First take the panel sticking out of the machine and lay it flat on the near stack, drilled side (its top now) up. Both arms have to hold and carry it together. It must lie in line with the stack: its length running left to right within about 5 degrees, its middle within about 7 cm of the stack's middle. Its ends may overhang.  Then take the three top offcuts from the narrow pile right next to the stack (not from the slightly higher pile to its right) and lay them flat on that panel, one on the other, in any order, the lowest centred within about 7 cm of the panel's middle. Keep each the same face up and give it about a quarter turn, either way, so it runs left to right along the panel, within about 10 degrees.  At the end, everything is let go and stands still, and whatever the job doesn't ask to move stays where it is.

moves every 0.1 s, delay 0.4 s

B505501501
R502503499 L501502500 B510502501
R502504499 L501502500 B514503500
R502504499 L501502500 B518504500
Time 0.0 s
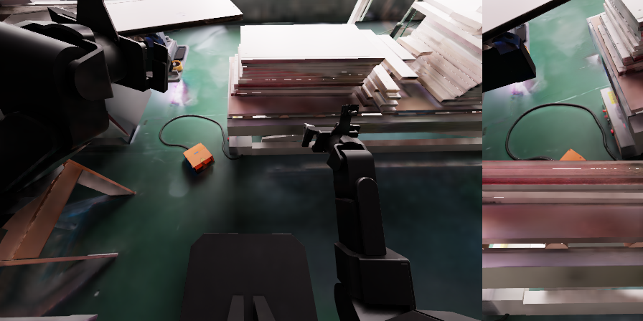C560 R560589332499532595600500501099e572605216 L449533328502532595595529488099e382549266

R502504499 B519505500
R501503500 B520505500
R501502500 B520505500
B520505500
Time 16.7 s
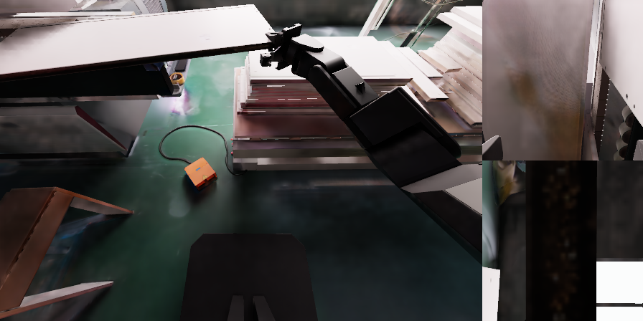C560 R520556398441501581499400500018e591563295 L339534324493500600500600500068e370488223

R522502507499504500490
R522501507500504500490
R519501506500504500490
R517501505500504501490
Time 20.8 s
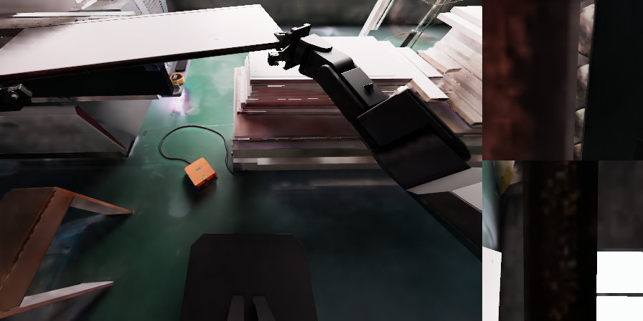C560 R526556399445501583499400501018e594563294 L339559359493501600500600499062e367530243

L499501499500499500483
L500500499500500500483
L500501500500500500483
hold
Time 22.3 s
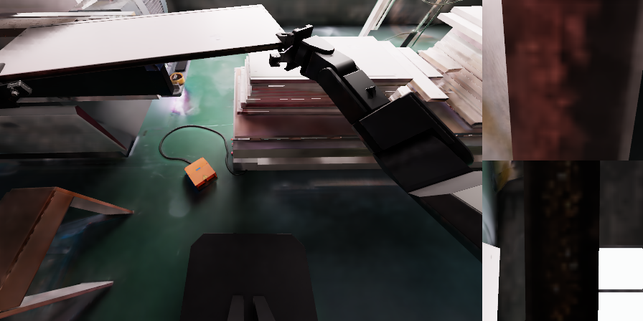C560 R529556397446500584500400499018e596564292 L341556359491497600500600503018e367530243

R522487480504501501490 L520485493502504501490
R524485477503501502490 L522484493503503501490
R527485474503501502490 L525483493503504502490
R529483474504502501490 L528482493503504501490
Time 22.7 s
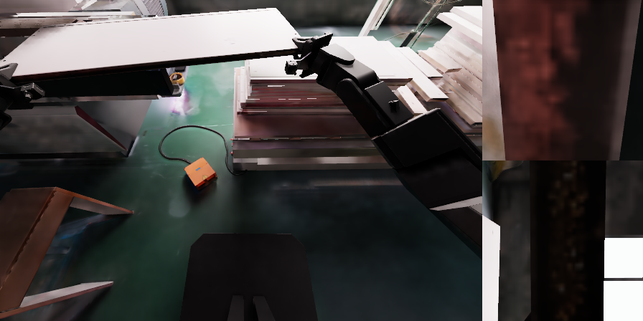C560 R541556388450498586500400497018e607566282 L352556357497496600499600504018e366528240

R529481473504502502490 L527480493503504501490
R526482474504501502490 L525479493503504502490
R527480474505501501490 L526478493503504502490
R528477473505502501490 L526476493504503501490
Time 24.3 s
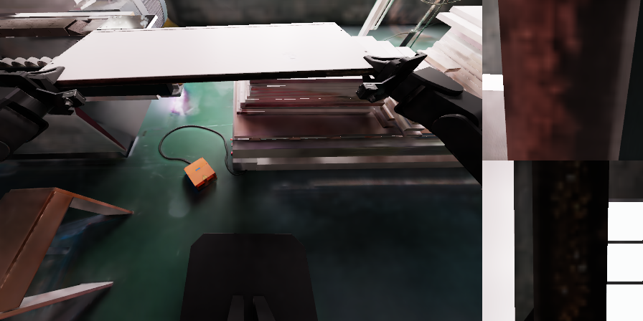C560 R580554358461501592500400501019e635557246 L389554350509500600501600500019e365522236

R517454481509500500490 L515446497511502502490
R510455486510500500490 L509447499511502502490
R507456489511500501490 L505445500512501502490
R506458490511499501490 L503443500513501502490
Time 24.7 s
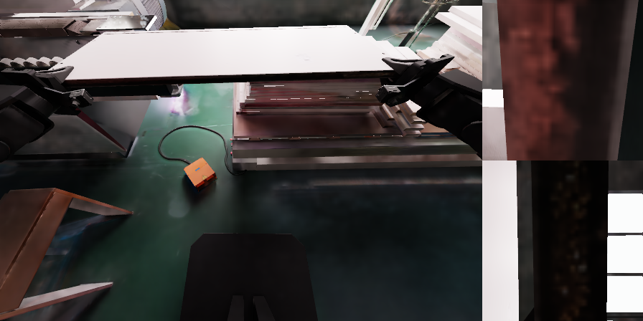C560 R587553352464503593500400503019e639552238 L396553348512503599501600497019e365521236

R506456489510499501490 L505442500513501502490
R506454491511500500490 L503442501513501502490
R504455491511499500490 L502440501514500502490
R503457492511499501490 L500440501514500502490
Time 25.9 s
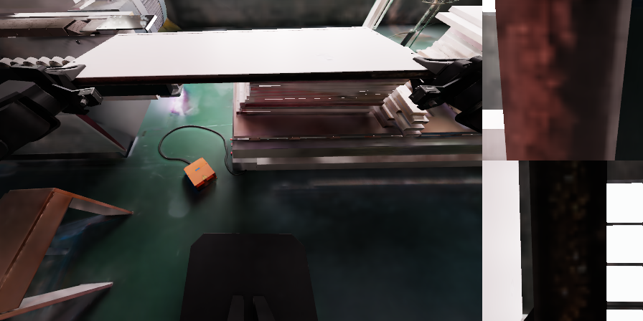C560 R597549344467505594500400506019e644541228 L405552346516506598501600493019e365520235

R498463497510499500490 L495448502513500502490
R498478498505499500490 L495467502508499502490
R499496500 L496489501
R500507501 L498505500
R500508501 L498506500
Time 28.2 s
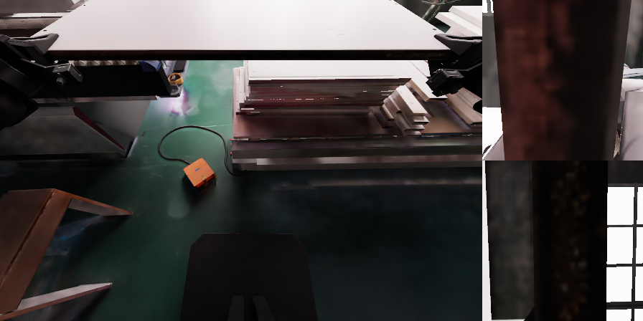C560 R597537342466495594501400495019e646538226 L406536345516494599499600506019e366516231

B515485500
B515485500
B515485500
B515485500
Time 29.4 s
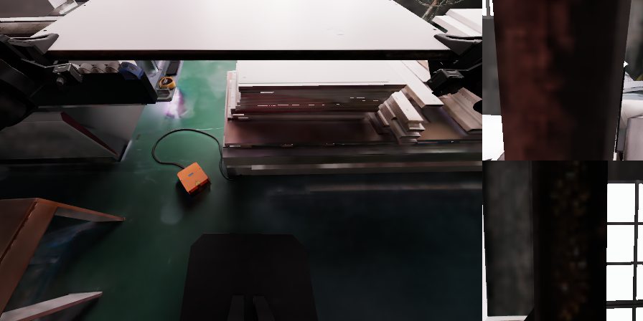C559 R599536340466496594501400495019e648537225 L408534343516494599499600506019e368515230

B515485500
B515485500
B515485500
B515485500
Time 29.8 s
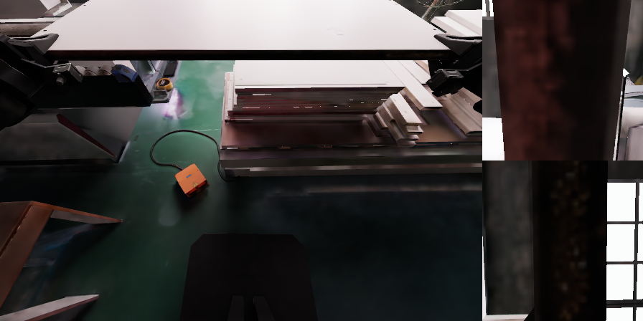C560 R597539342465496594501400495019e646540226 L406538344516494599499600506019e366518231

B515485500
B515485500
B515485500
B515485500
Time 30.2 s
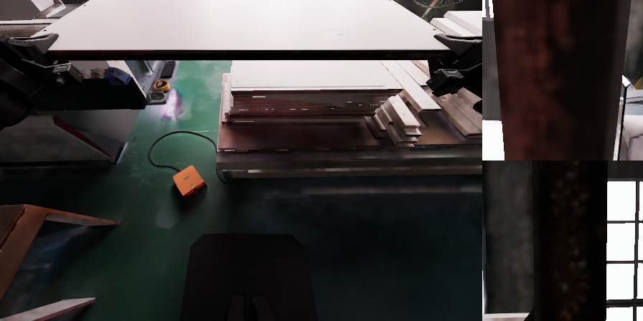C559 R595537345465496594501400495019e643538230 L403536348516494599499600506019e363516235

B514485500
B514485500
B514485500
B515485500
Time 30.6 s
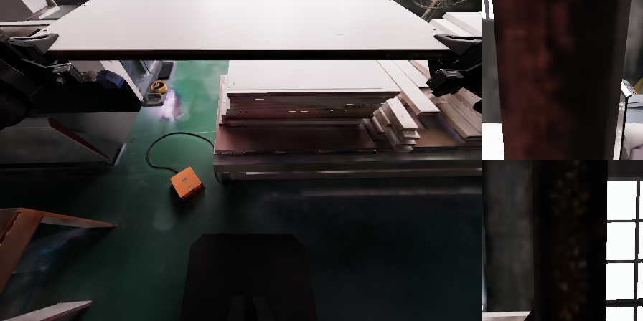C559 R595534340464496593501400495019e644535225 L403533341515494599499600506019e365513227

B515485500
B515485500
B515485500
B515485500
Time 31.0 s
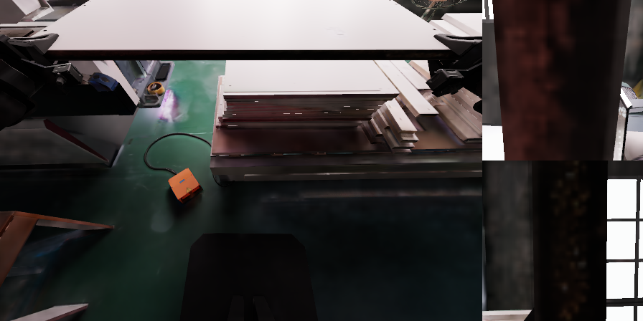C560 R596538343465496594501400495019e644539227 L405536345516494599499600506019e365517232

B515485500
B515485500
B515485500
B515485500
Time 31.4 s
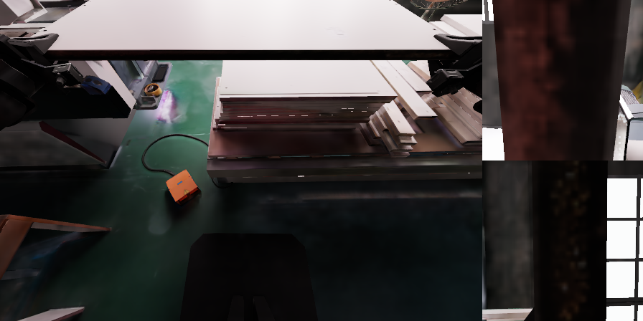C559 R600536343466496594501400495019e649538228 L409535347516494599499600506019e369516233

B515485500
B514485500
B514485500
B514485500
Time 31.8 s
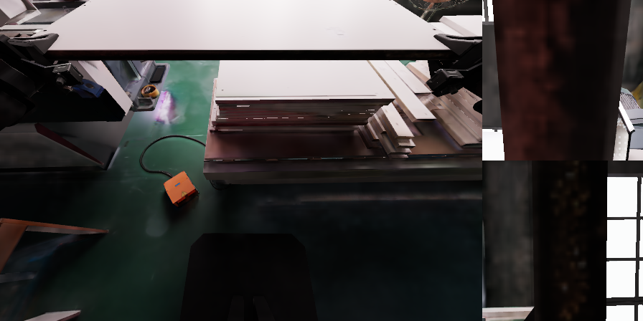C560 R599538342465496594501400495019e648539227 L408537344515494599499600506019e368517231

B515486500
B515486500
B515485500
B515485500
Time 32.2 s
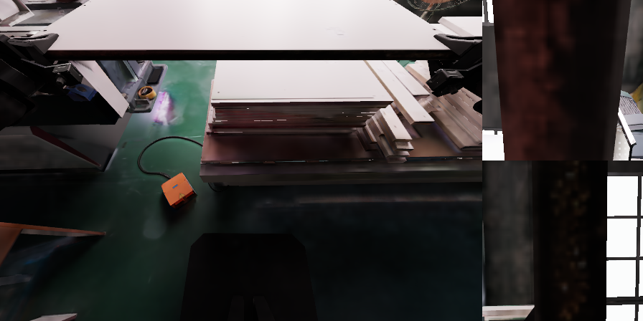C559 R594538342464496593501400495019e644539227 L402537343514494599499600506019e364517229

B515485500
B515485500
B515485500
B515485500
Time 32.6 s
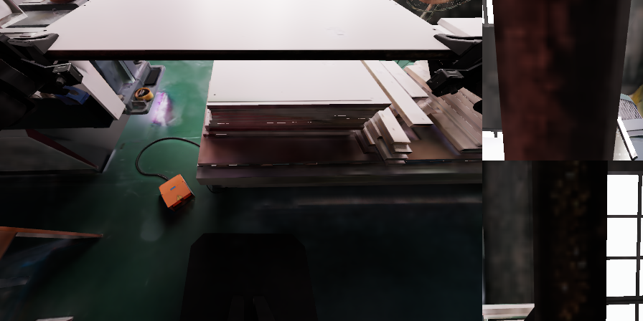C560 R598539342465496594501400495019e647540226 L407537344515494599499600506019e367518231

B514485500
B514485500
B514485500
B515485500
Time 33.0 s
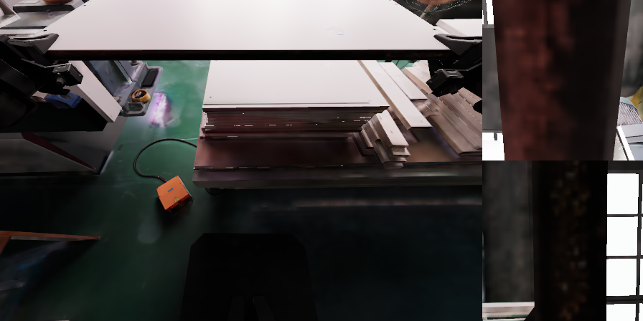C559 R598538341466496594501400495019e646540225 L407537346517494598500600506019e366518233

B515485500
B515485500
B515485500
B515485500
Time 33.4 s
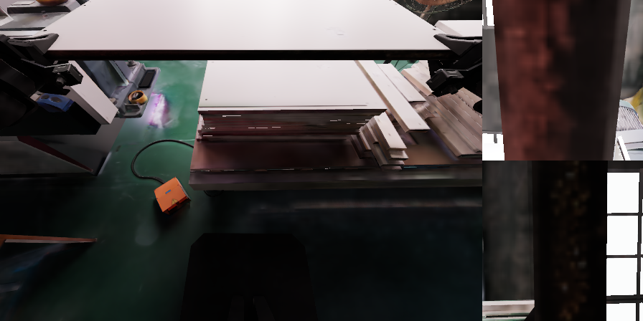C559 R596535341466496594501400495019e644536225 L405534344516494599499600506019e364514231

B515485500
B515485500
B515485500
B515485500
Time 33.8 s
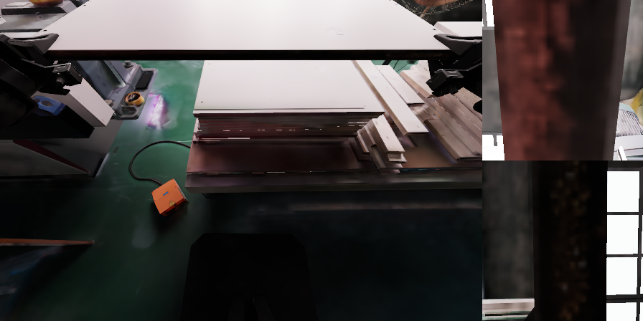C560 R597538343465496594501400495019e645539228 L405537346515494599499600506019e366517232

B514485500
B514485500
B514485500
B515485500
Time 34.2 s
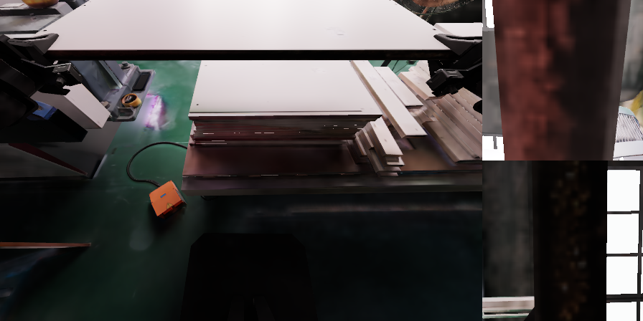C560 R596538342465496594501400495019e645539226 L405537344515494599499600506019e365517231

B515485500
B515485500
B515485500
B515485500
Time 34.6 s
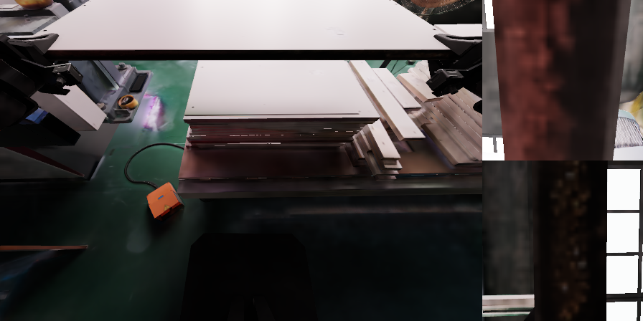C560 R597537344465496594501400495019e646538228 L406536347516494599499600506019e366516233

B515486500
B515485500
B515485500
B514485500
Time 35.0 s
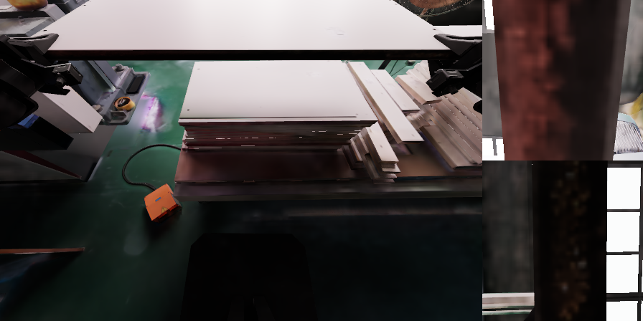C559 R597539343465495594501400495019e646540228 L405537345515494599499600506019e366518232

B514485500
B514485500
B515485500
B515485500
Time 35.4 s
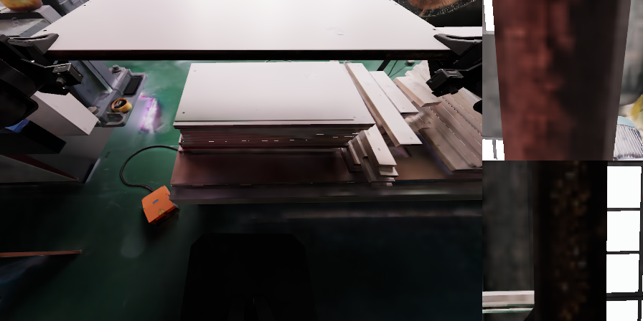C560 R597538344464495593501400495019e647539229 L406537345515494599499600506019e367517231

B515485500
B515485500
B515485500
B515485500
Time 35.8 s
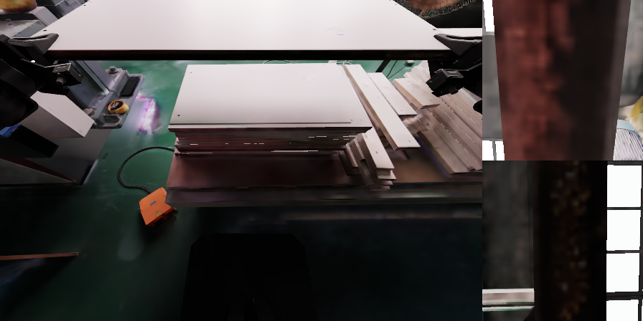C560 R596536344465495594501400495019e645537229 L405535346515494599499600506019e366516233

B515485500
B515485500
B515485500
B515485500
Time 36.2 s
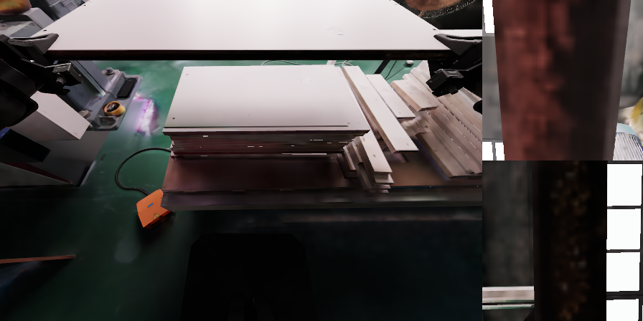C559 R596536346466495594501400495019e644537230 L405535350516494598499600506019e364515237

B515485500
B514485500
B511489500
B507493500
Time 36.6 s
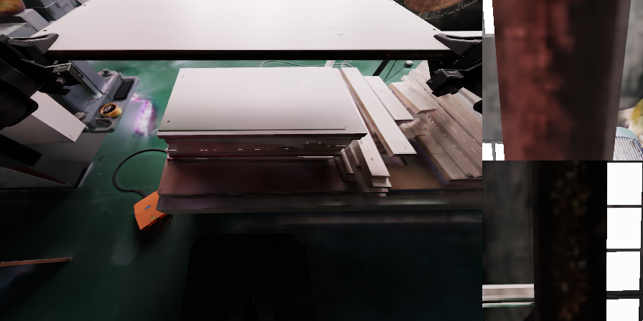C560 R596538341466495594501400495019e644539225 L405537344516494599499600506019e365518231

B504496500
hold
hold
hold
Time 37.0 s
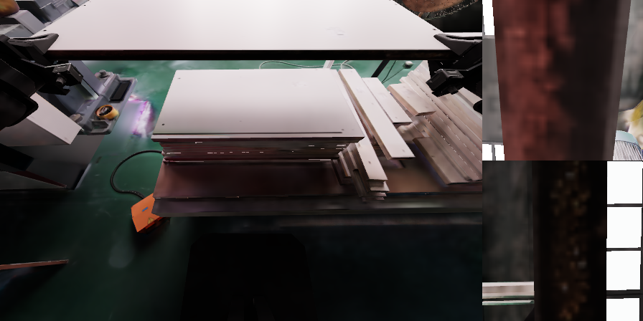C559 R592540343465495593501400495019e641541227 L401539344515494599499600506019e362519230

R502512500 L501512500
R503525499 L503525498
R504538498 L505541498
R504548499 L506552498496500498490
R503546499 L505549498495500498490
R503543499 L505544498496500499490
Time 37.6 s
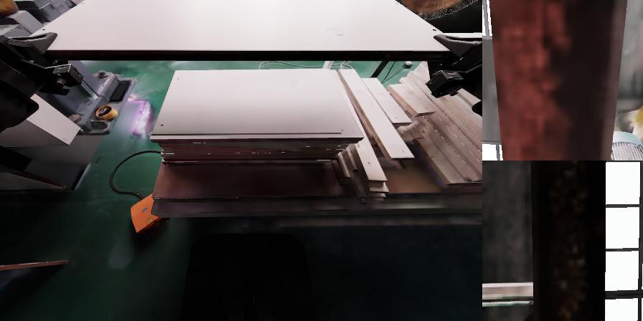C559 R599533342465494594501400494019e647534226 L408531346516491598499600509020e368512234

R504540499 L506539497
R505534500 L505535497
R504538499 L505538497
R504542498 L506542496
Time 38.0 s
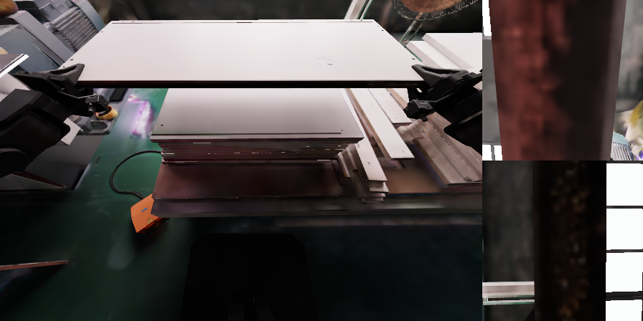C559 R601550341465496593500400495019e645541225 L410549345516493598499600507020e368520238

R503540498 L506541496
R504541499 L505543496497499499490
R503539499 L505539496
R502531500 L504530497
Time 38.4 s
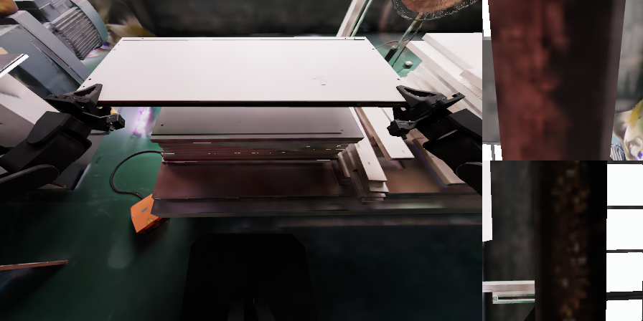C559 R602560340465494593500400494019e643548224 L411559345517492598499600509020e369526241

R500526499 L502526497
R499522499 L501521498
R499518500 L502519499
R499513500 L501513498
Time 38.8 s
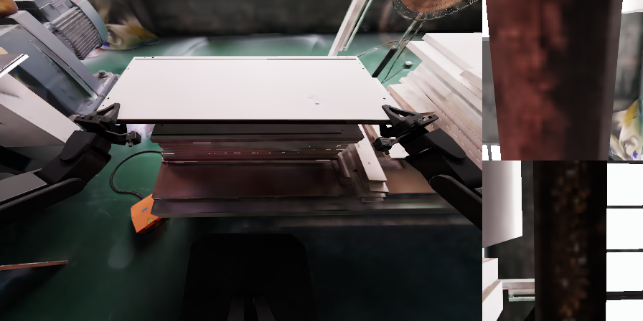C559 R604574340465495593501400495019e639555223 L413573344516493598499600508020e372535243

R498511501 L501511497
R497509501 L501509498
R498508501 L501509499
R498508501 L501510498498500498490
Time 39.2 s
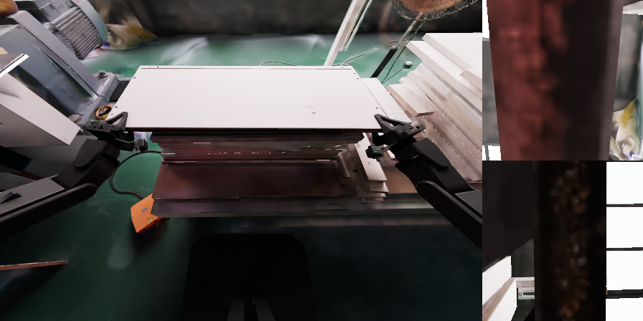C559 R604582339465495594501400495019e637560223 L413580344516493598499600507020e373540245

R497508502499500500490 L500510498
R497509502495500500490 L500511497494499498490
R497509502492500500490 L501512497490499499490
R497509501493500500490 L502509497492500499490
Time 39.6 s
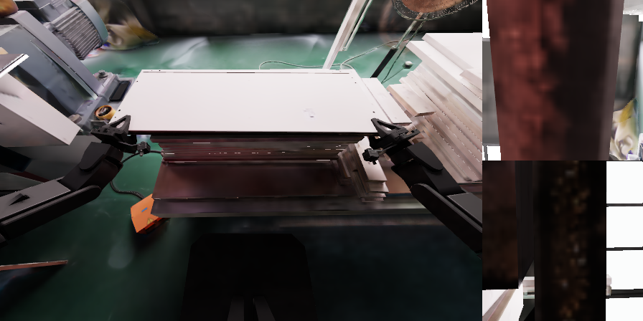C559 R604585339465495594501400495019e636562223 L413583344517493598499600507020e374542245

R497508499495500500490 L503504496495500499482
R497509499496500500534 L502505496496500499534
R497510499496500500534 L502505496496500499534
R496511499496499500529 L503507495496500499529
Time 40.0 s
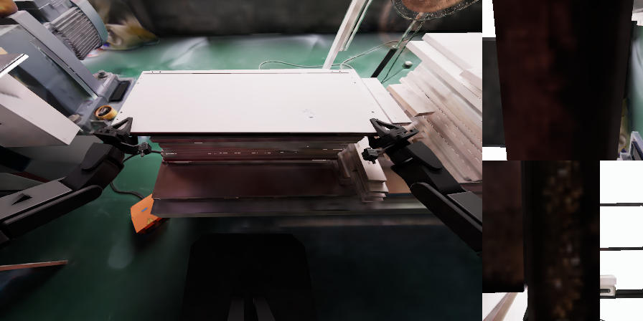C559 R604585340465498594501400498018e636562224 L413585344516497599498600504018e374543245

R490520496493498501508 L507516493493501498508
R488523494493498501500 L511520492493502498500
R489521494494498500500 L513519491494503499500
R490516494496498500500 L512518492495503499500
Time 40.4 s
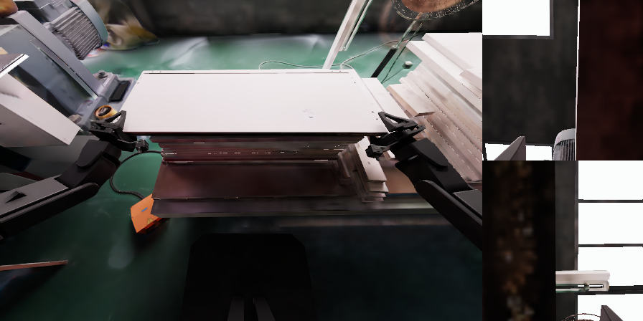C559 R607582341467496594500400495047e637560224 L411582345515494599498600506047e374541245

R493512495497498501500 L509516493496502499500
R495508497 L506514494496501499500
R498506498 L505511495497501499500
R499504498 L504508496
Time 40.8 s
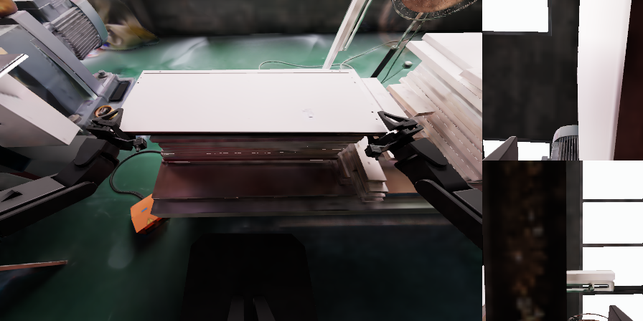C559 R606584341467498594500400498051e637560224 L411581345514495599499600505052e373540245

R499504499 L502505498
R499503499 L500502499
R499503499
R499503499
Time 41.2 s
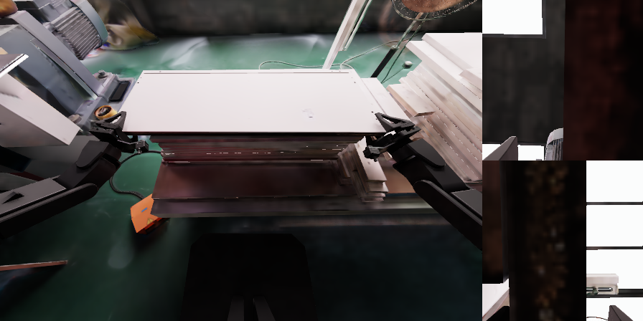C559 R605585340466499594500400499051e637560224 L412584344515498599499600502052e374540245

R499502499
hold
hold
hold
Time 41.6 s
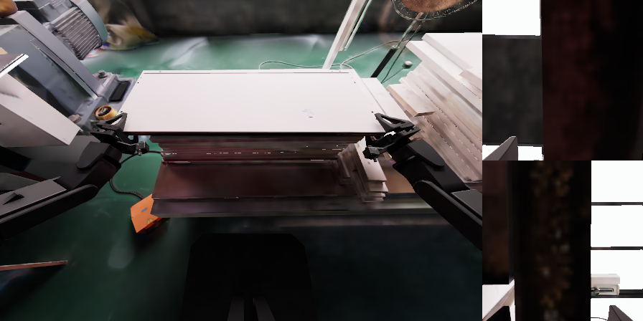C559 R605585340466500594500400500051e637560224 L412585344515499599499600502052e374541245

R506499486 L499500495
R511500472 L498500489
R514501463 L499500486
R518492467501500497500 L498498487
R514488475502500497500 L496495490
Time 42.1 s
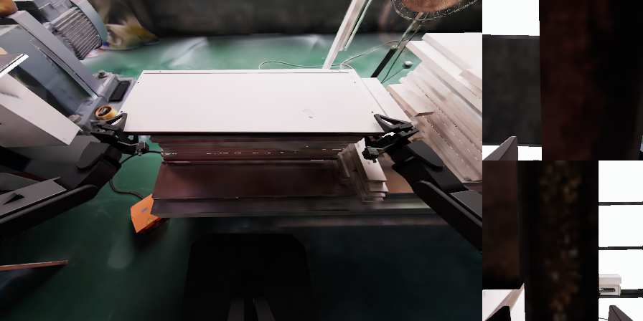C559 R605586339466499594502400500051e637560223 L412585344515499599500600501052e373541245

R510493475500500500530 L496496489
R510493472499501503530 L497496486
R506496474496503507518 L497496485
R501497481494505511500 L497496485
